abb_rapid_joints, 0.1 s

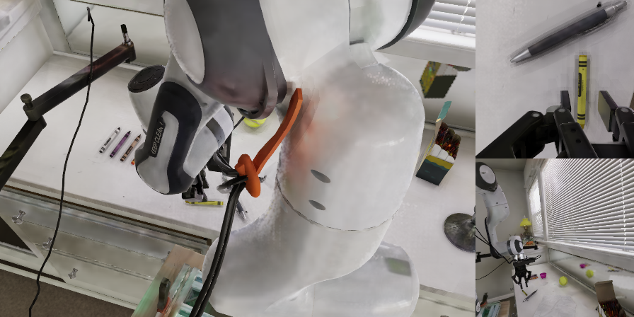R joints 19 4 32 -157 -29 152 -31, 232 278 47, 9 -18 -98, -94 -35 -2, 33. Camera -219 -1 846, 56 24 -79, 40 -92 0
MoveAbsJ [19.5,3.6,32.3,-157.0,-29.0,152.3,-31.1], vmax, fine, tool0;
g_MoveTo 32.8;

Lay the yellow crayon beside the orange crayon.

MoveAbsJ [19.3,9.4,29.0,-156.9,-38.3,156.8,-24.5], vmax, fine, tool0;
g_MoveTo 33.2;
